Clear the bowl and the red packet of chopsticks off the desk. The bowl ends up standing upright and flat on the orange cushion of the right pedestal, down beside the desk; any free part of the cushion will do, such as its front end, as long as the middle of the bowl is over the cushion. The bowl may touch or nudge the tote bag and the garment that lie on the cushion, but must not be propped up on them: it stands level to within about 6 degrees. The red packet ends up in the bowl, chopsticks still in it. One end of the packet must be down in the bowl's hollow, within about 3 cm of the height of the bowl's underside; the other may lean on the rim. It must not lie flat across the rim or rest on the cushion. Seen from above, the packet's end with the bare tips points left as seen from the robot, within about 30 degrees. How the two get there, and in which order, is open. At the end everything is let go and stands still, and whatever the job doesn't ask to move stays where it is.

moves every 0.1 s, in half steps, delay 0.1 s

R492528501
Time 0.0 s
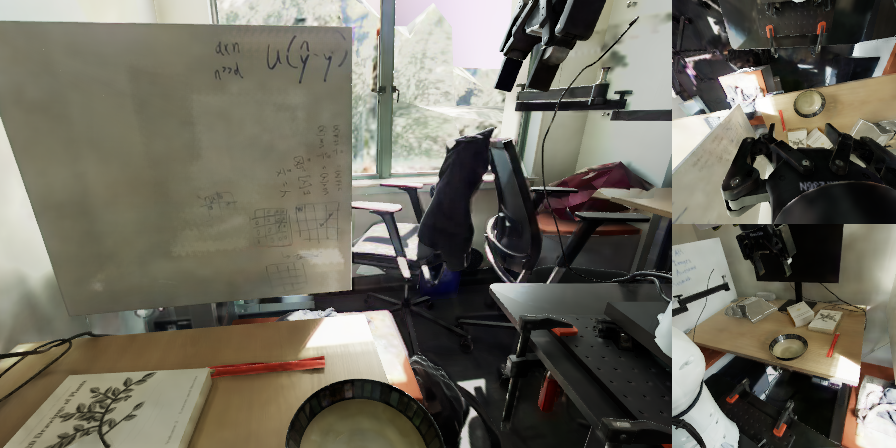C520 R549498357478597506491504401088e685440345

R482556505497502500500
R472582505493506500490
R465596508487510501490
R464594509484512499493
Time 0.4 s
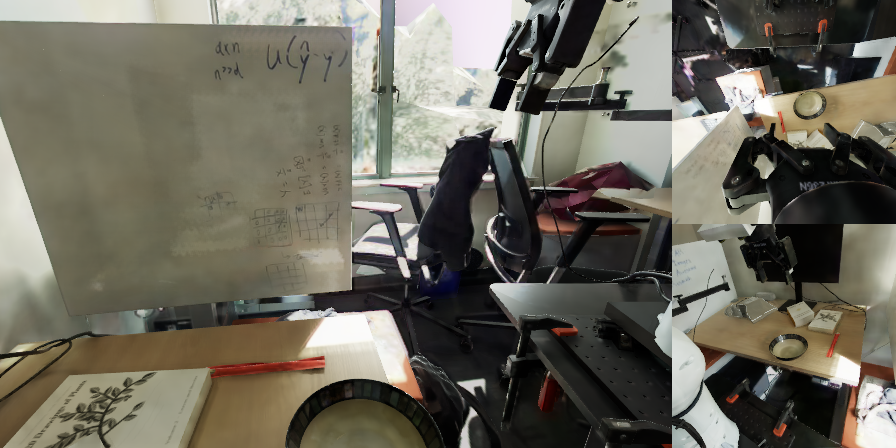C520 R548506357478597505491503401082e683438346

R463594508480516501494
R462592505477518498494
R462592505476520500494
R459594506474520499494
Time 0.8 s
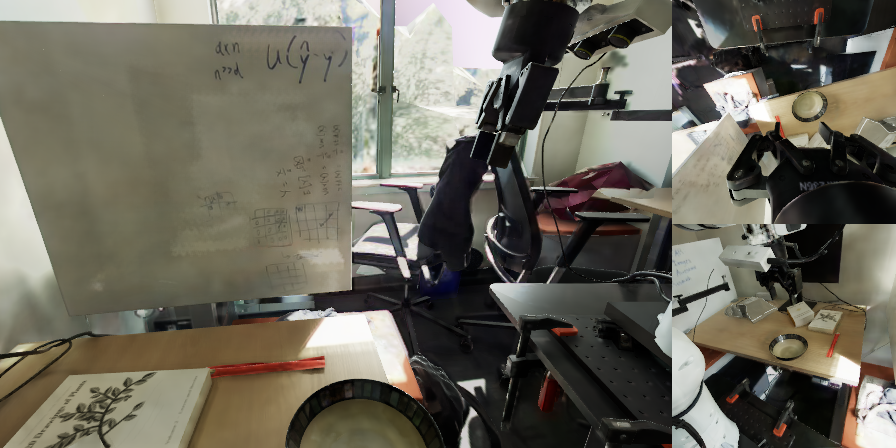C520 R544518358479598499486496401072e677433347

R459594506474520499494
R461594504474518499500
R459594503476516500495
R457596502477516498495
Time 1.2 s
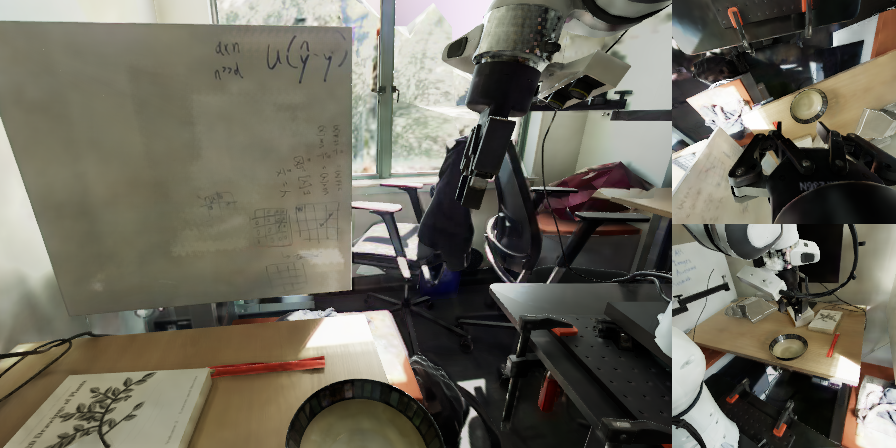C520 R540534359479597488474483405065e663426351

R459596503477516498500
R458598505477514498494
R457598506478514500494
R454596510481514499495
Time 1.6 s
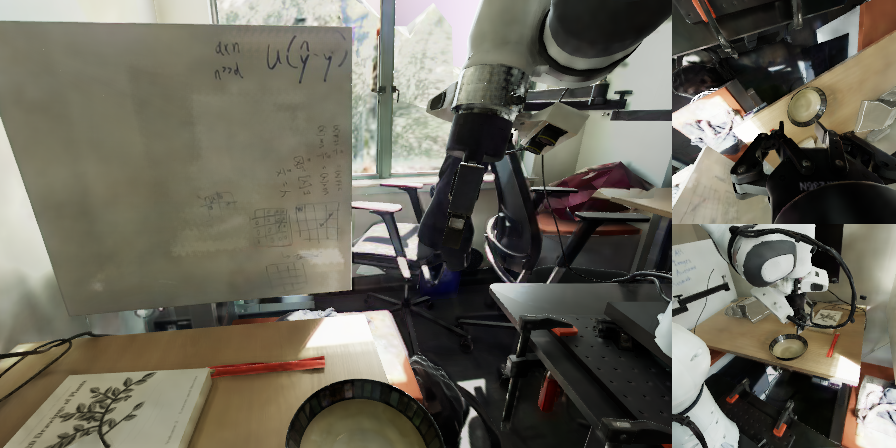C520 R536547358479595477466470411057e647422356

R452596510482516497500
R450596512484516499500
R448598515487514498500
R448600515491512499500
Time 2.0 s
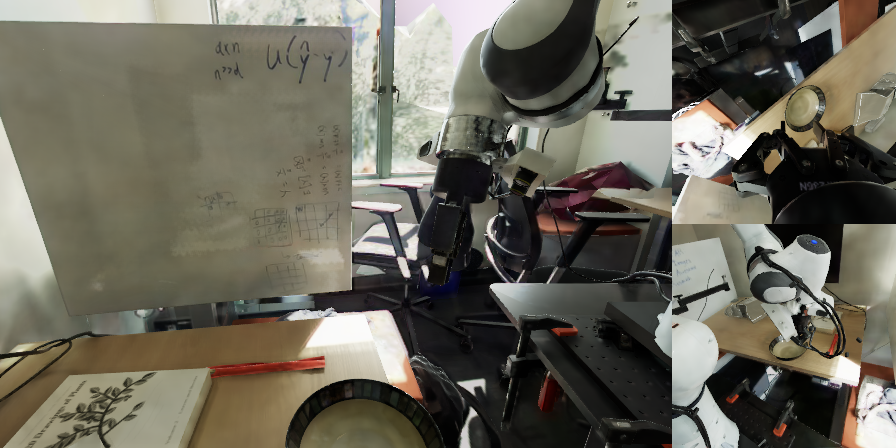C520 R533559356477591466459459418054e630420359

R448600512494508498500
R449594506494506498500
R455574508
R461564504
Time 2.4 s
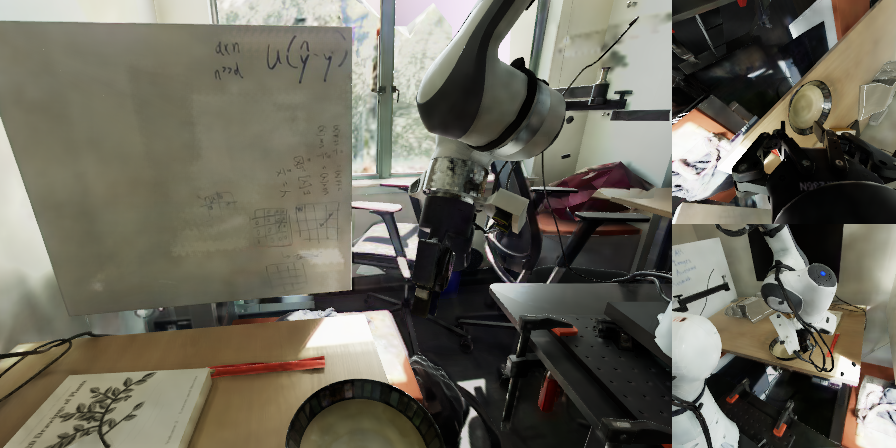C520 R529572356475589461453454425054e608423351

R463554496500500500500
R468546490
R471540492
R475534494
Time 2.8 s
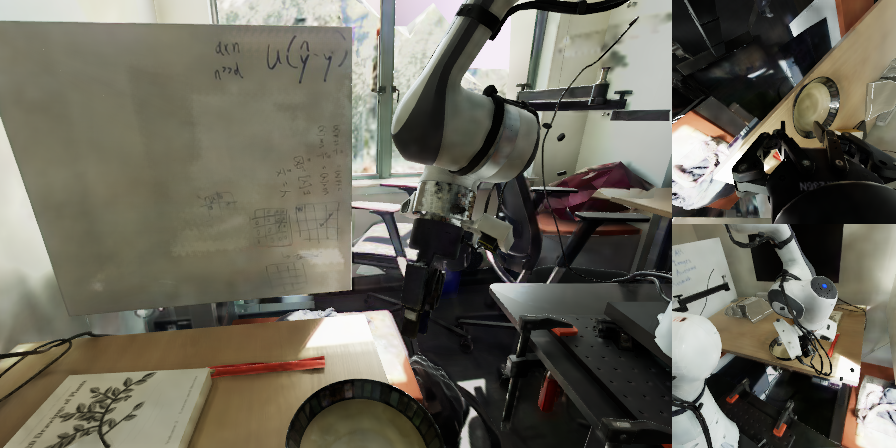C520 R526581356476589461451454426054e596427343

R476528496
R478522497
R478520497
R478520497
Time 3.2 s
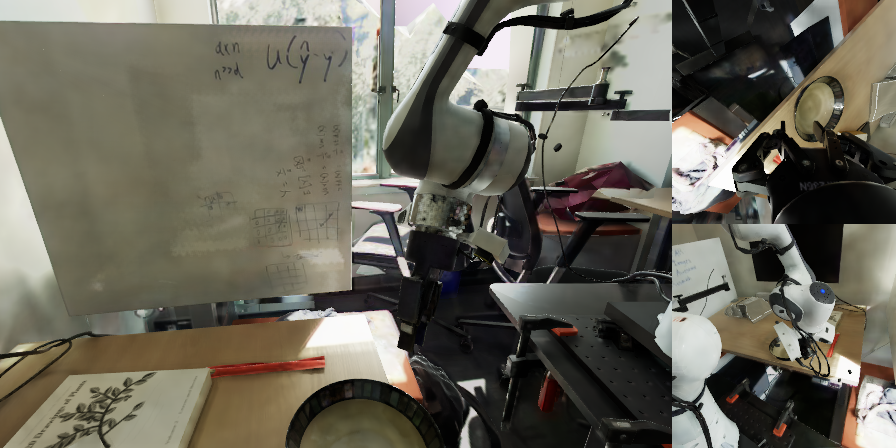C520 R525586354477589461451455425054e590431340

R480518498
R481514499
R483508500
R484504501
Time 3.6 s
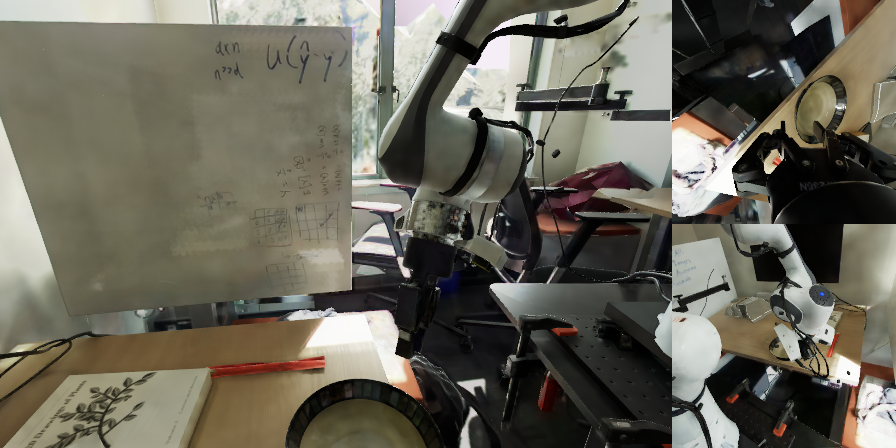C520 R524588354477589461451455425054e588432339

R484500501
R484500501
R487500501
R492502501
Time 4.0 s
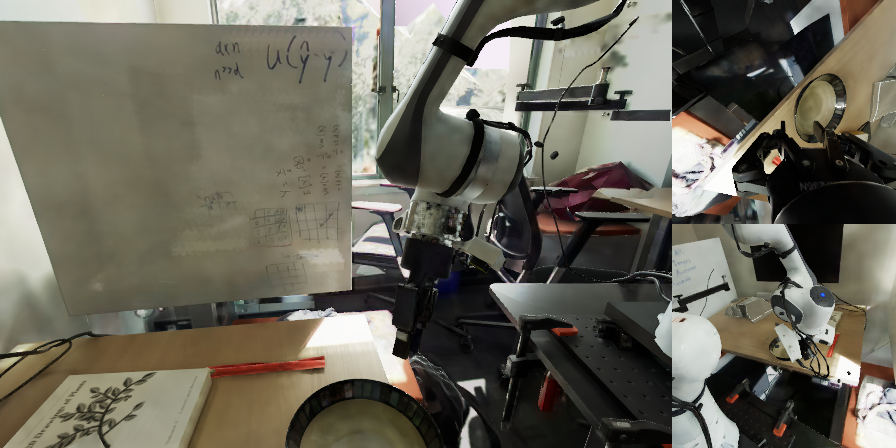C520 R523588354476589461451454425054e587433339

hold
hold
hold
hold
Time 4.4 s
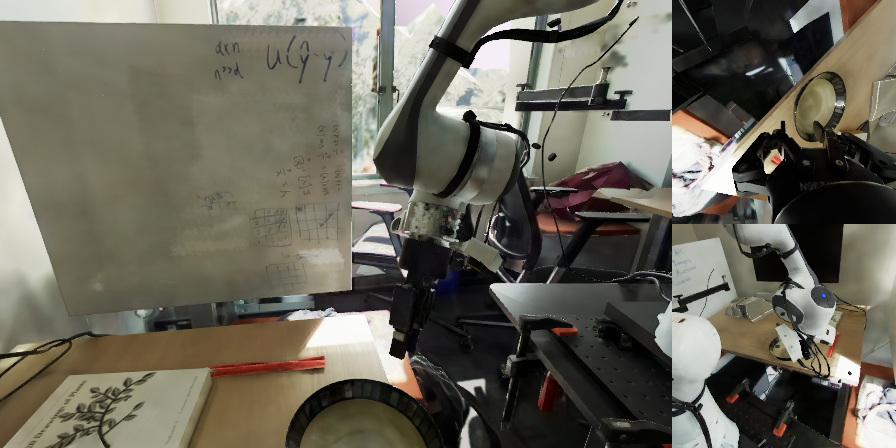C520 R522588354475589461452454426054e586433339

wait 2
R494524488
R486550478
R481574472
R477592470
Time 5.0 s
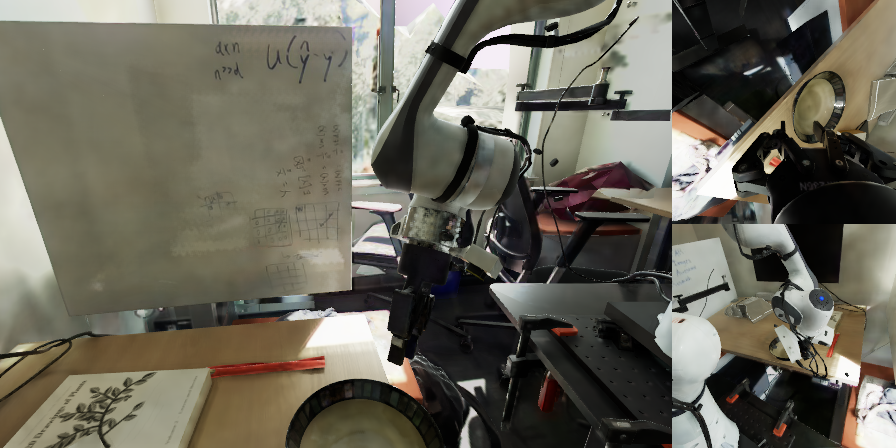C520 R521591351474588460452452426054e584435337

R479586478
R480576483
R485548494
R489526502
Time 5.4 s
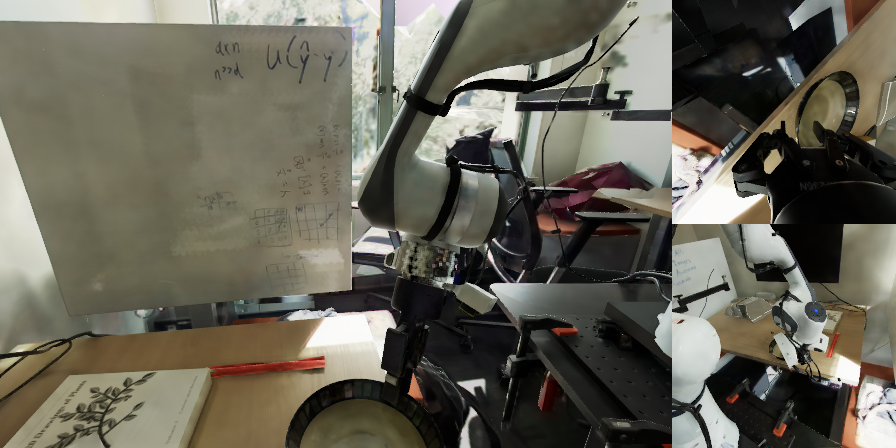C520 R518602347476588460452453426054e575443332

R492508504
R494498505
R498496503499500502460
R499496502499500502460
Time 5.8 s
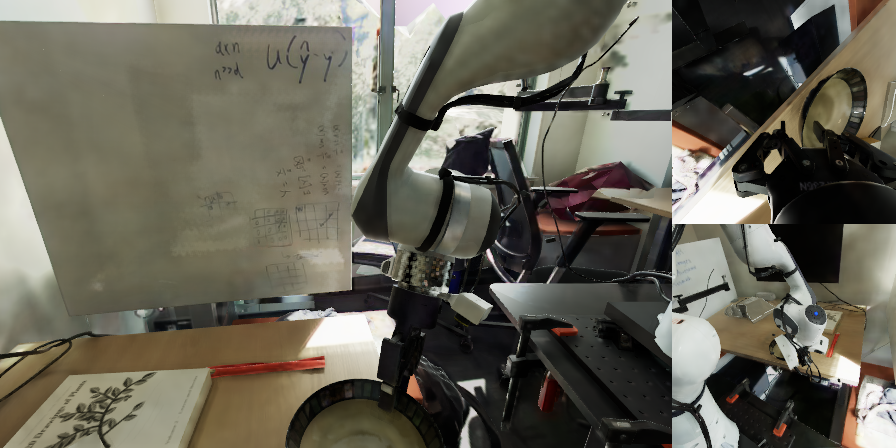C520 R517605347476589461452454425054e573446331

R500496500499500502460
R500498500500500500460
R501498498500500500469
R501498498500500500479
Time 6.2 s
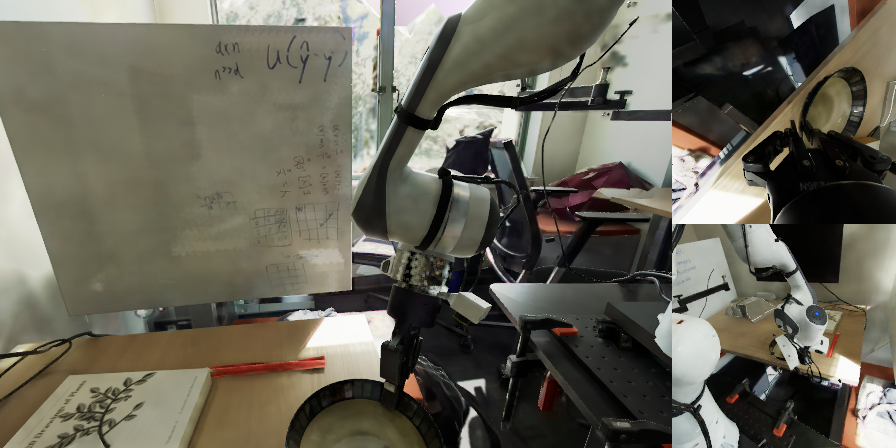C520 R517605347475588460452453426016e573446332

R501498498500500500489
R502498501500500500493
R502498501500502500493
R502498501500502500493
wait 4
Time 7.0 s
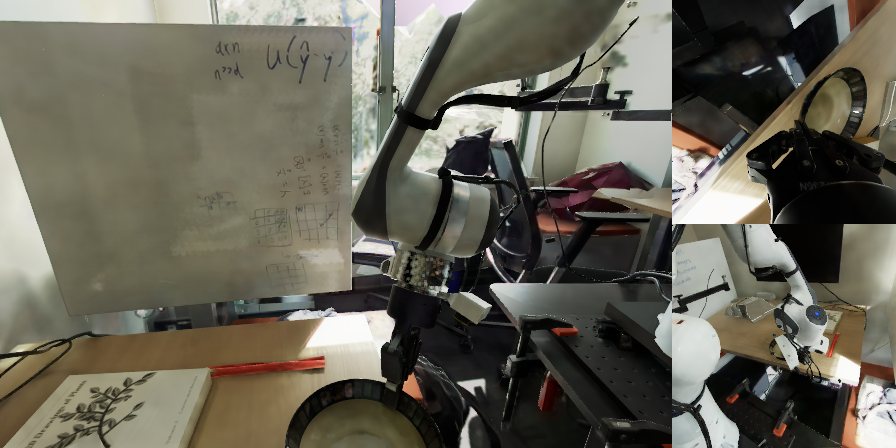C520 R517605347475588460452453426007e573446332

R502486501
R502474501
R502446501
R503422502
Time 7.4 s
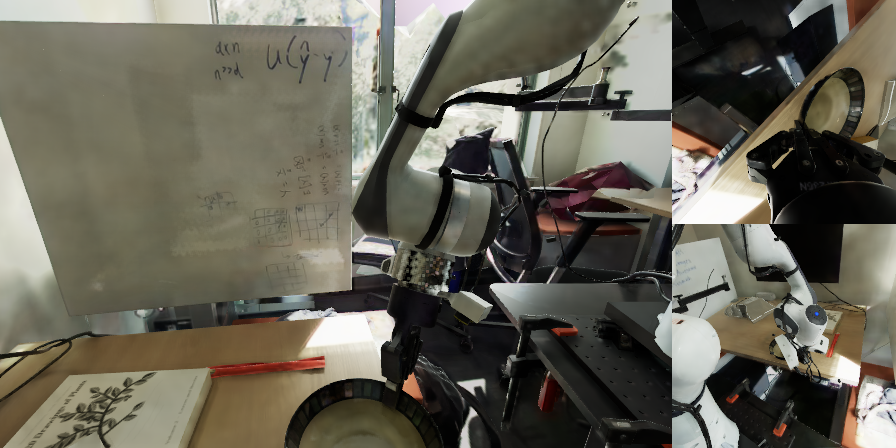C520 R517604347475588460452453426006e574445332

R504406501
R507400497
R509422494
R513448492
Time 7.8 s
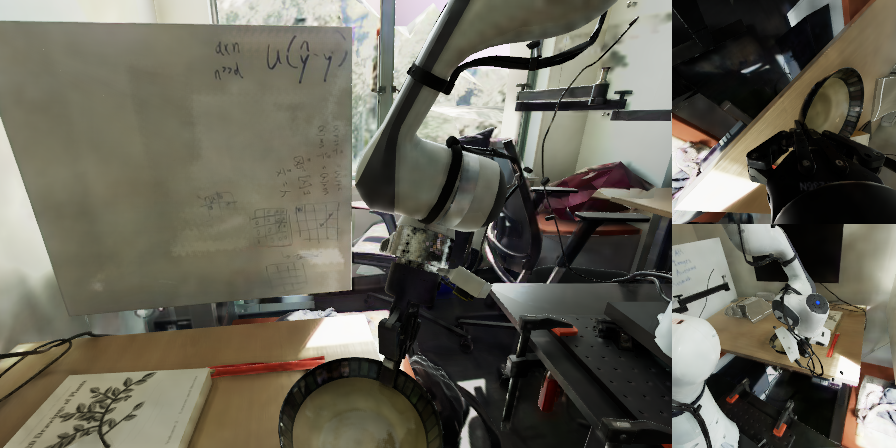C520 R516595348474588461452453426006e579439335

R515472493
R515488496502498494494
R511494498502498494494
R507494497
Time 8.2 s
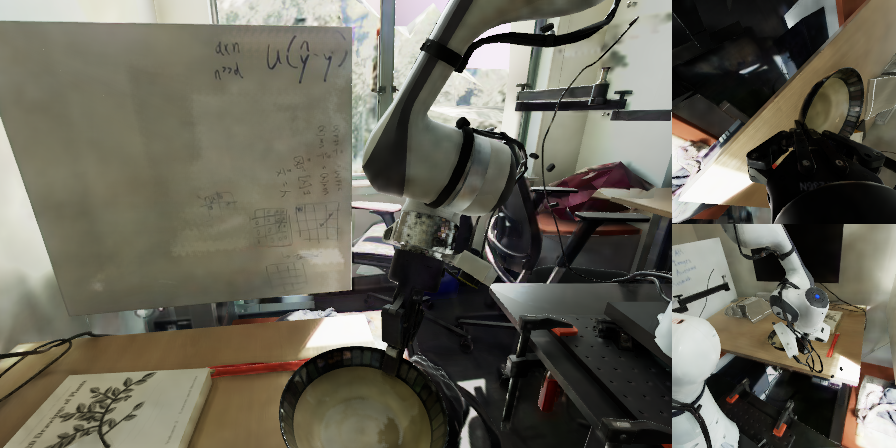C520 R516590347473587460452452427006e584435337

R501494498
R500494500
R499496502
hold
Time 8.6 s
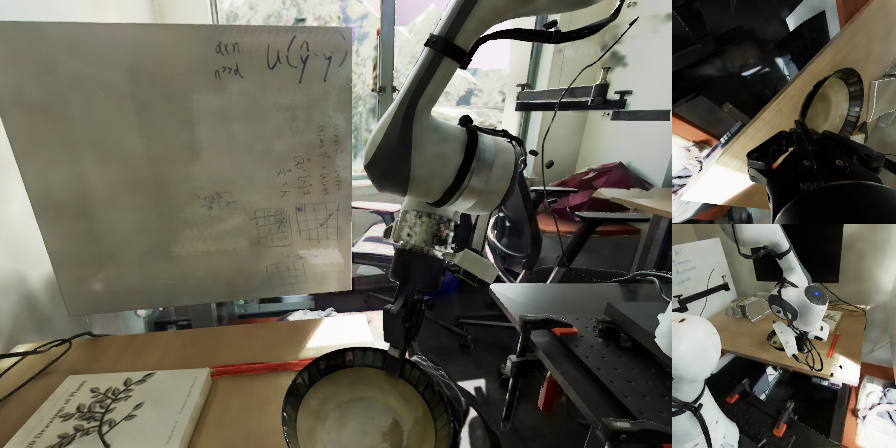C520 R517589347475588460452453426006e585435336

hold
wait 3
R510500527
R523500555
R522500559
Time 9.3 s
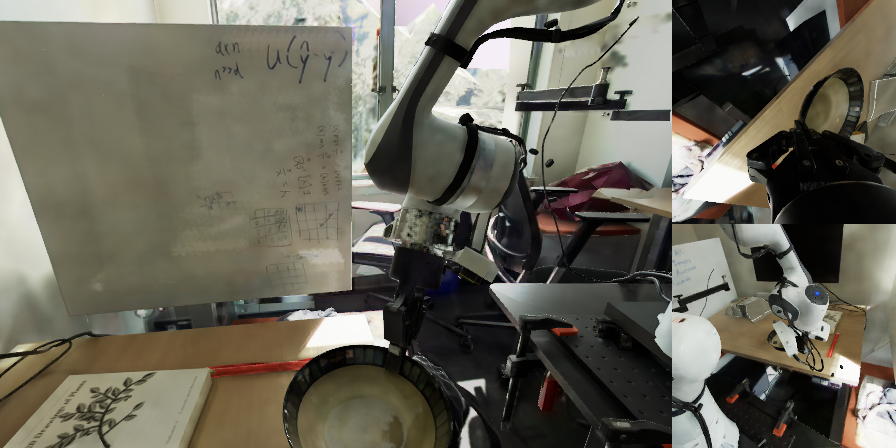C520 R518589348475589461451454426006e585434337

R527498570499502502494
R527496573
R531494578495500504494
R525494559494500505494
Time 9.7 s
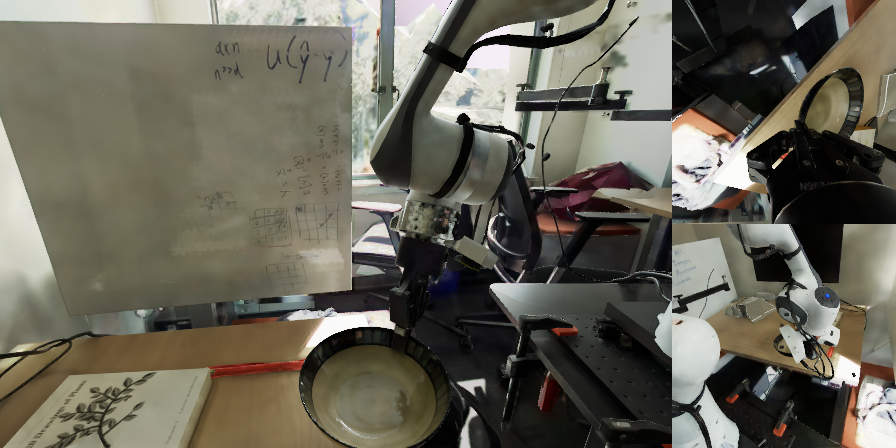C520 R522589360476590464448456426006e585434340

R525494562494502505494
R526494564494502505494
R530494572495504504494
R522494559494502505494
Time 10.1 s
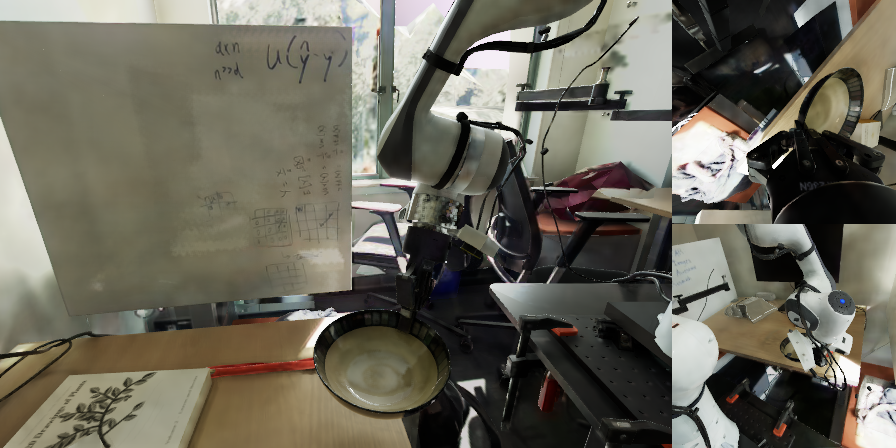C520 R527589371475590464446456429006e585434345

R524496563494502505494
R525496566495504507494
R528498578497504505494
R522500562497502505494
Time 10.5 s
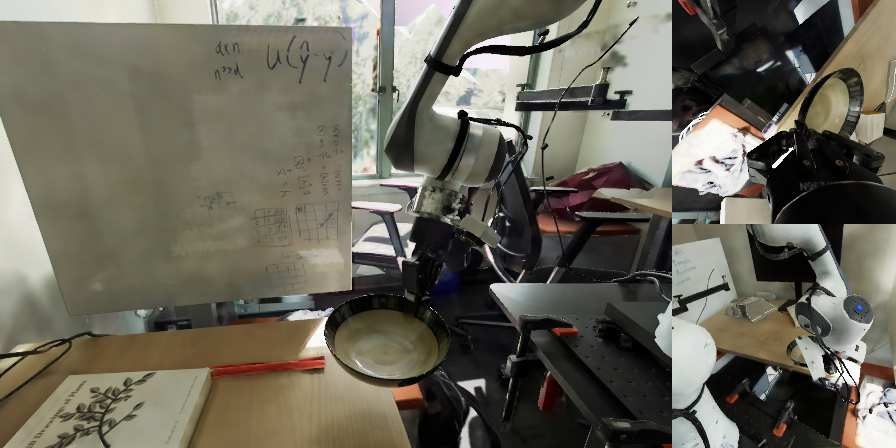C520 R530588381473589465443455431006e585433349

R523502568497502505494
R523502572497504505494
R525504583498504503494
R517506573
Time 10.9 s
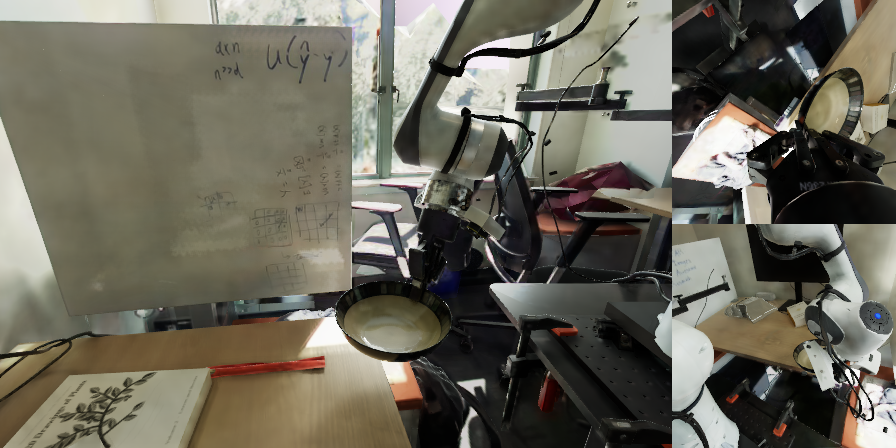C520 R536587392470589466439455435006e586433354

R517508577498502503494
R516510582498502503494
R521510593499504502494
R515510579
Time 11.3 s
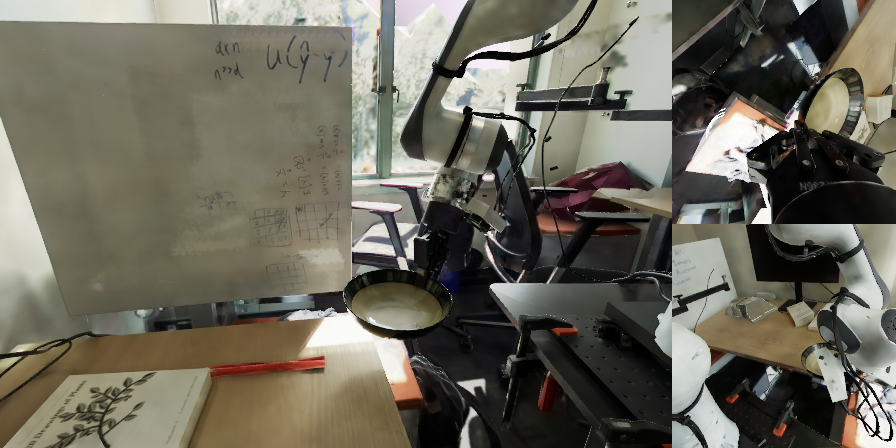C520 R540587403468589467437454438006e586434358

R517510580499502502494
R519512584499502502494
R522512594499502502494
R517512580
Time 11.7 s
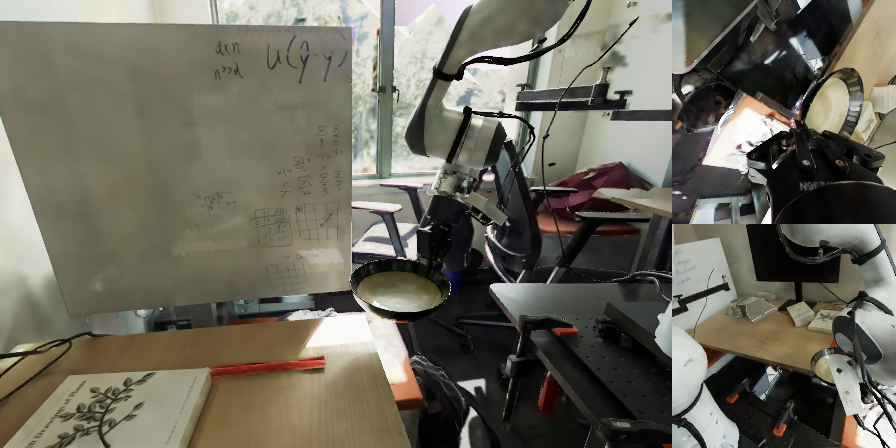C520 R545586414467589469433454441006e584436362

R520512583498502503494
R521512585498502503494
R524512595499502502494
R518512579
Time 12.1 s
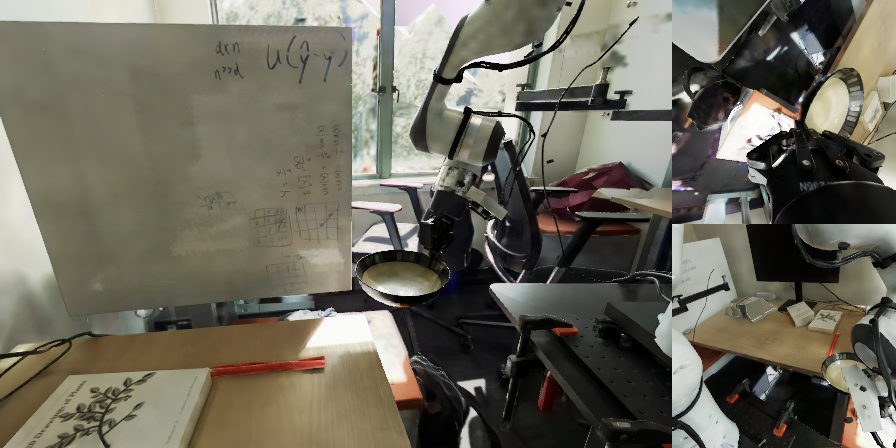C520 R548586424465589470431454444006e583438367

R519516581499500502494
R519522584499502502494
R522526594499502502494
R518526579
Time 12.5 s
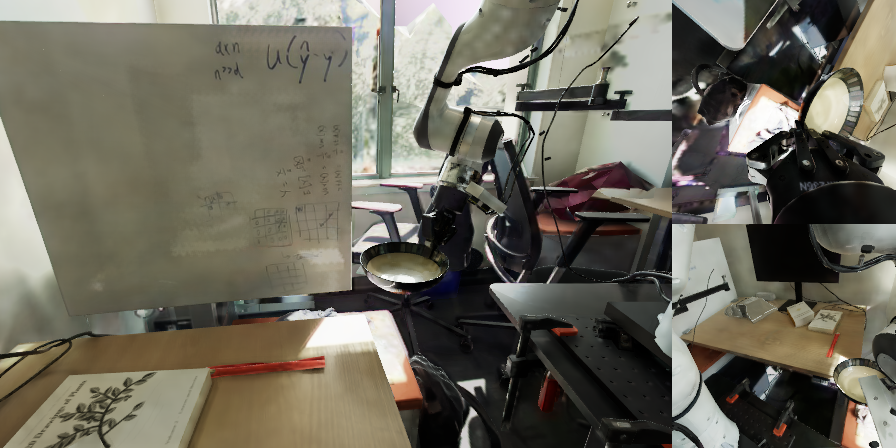C520 R552586435464589472429454447006e582441372

R517536577496500502494
R514546578496500502494
R515556584496500502494
R510554570
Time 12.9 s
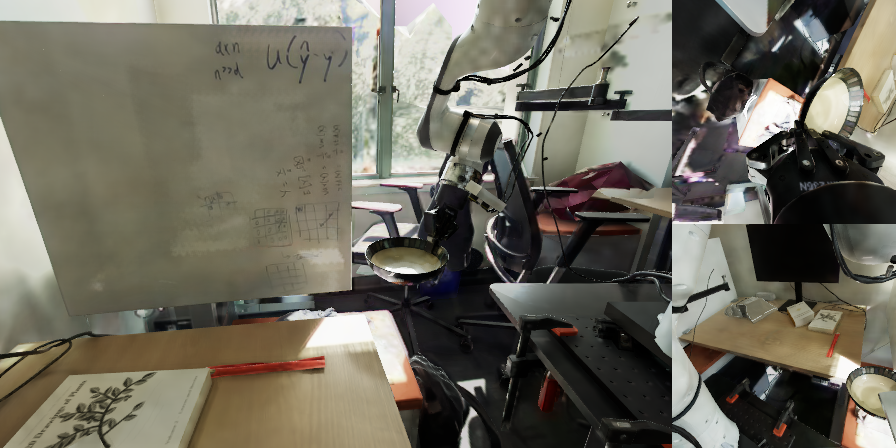C520 R557588448463589474426455450006e580447379

R503568566498498503494
R498582562
R494594564498498506494
R491584552498498506494
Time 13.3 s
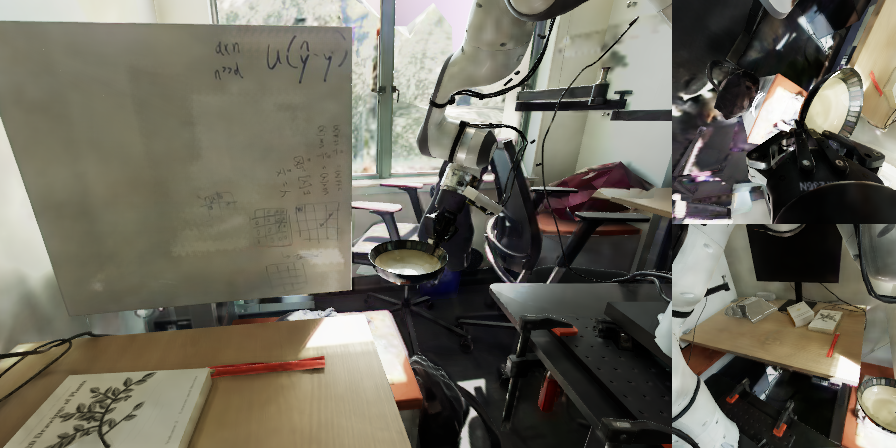C520 R561595457464590475424456452006e578454386

R488594545497498508494
R482602539499498509494
R478612538499496509494
R481598531499496509494
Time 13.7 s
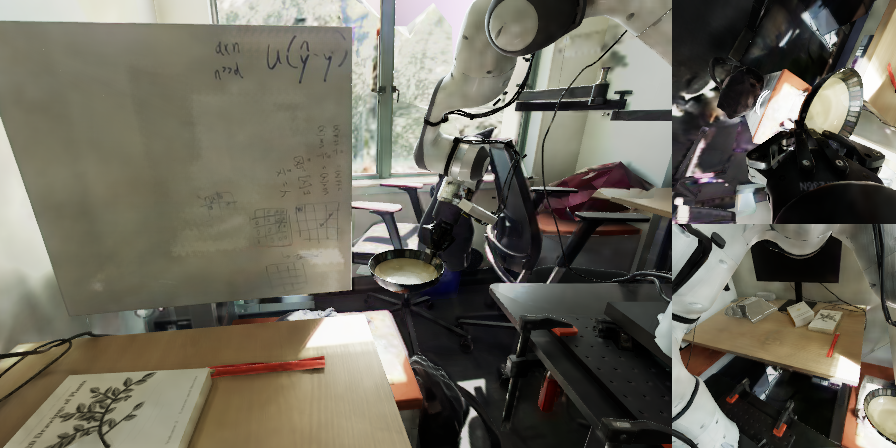C520 R561603463465590475423457453006e576462392

R481606528499496509494
R478610524499496509494
R475620522500496510494
R480606518501498508494
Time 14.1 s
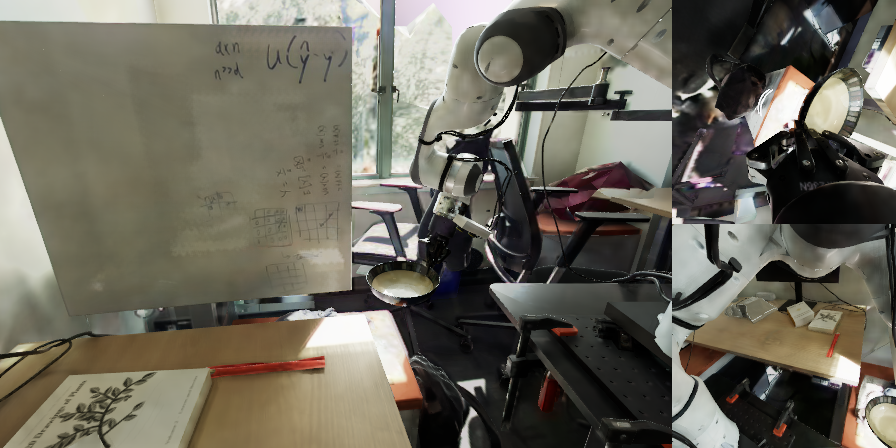C520 R560616466464590473424456453006e574473398

R480610518501498508494
R480614518501498508494
R479622520501498508494
R481608516501498508494
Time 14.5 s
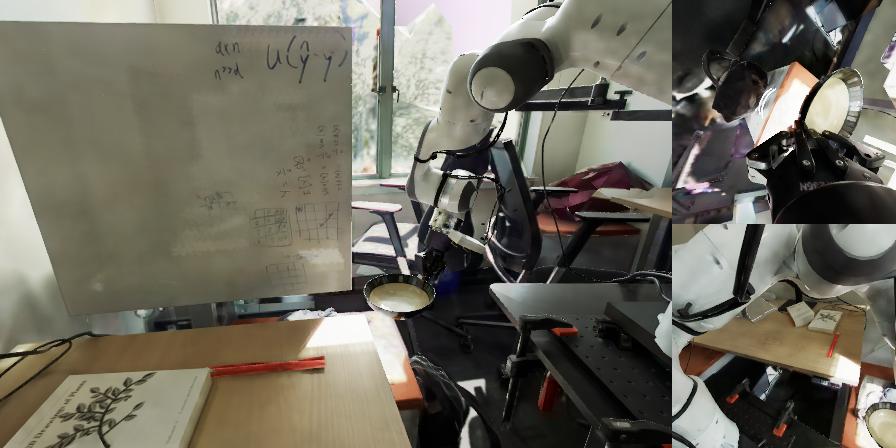C520 R559627467464589473424455452006e574482402

R483614517501498508494
R481618516501500508494
R479622517501500508494
R482612512501500508494
